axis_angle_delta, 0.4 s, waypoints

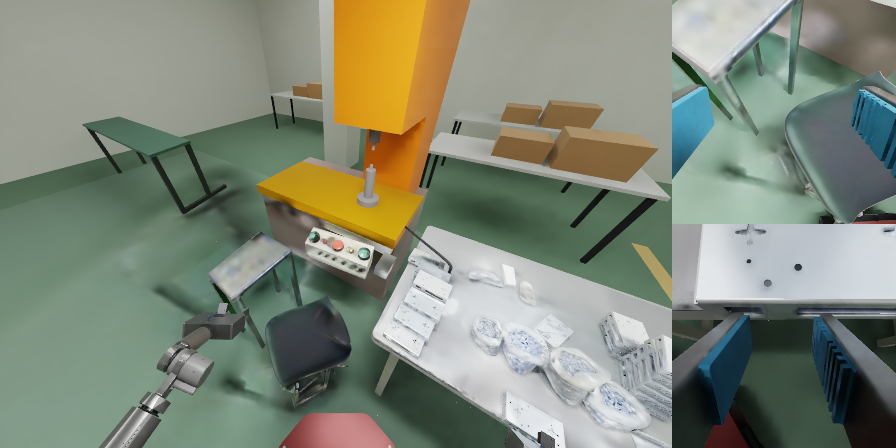R 131 -515 27, 46 -30 -84, -56 -83 0, 33. L 455 369 119, 73 -1 -68, -3 -100 -1, 74. Base. Head 0 39. Camera 56 2 857, 77 0 -63, 0 -100 0

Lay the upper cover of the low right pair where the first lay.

right position: -0.7 0.4 1.7; rotation: -0.46 -0.87 0.20 0.1; gripper: 7.3
left position: 0.0 0.0 0.0
base: 0.0 0.0 0.0
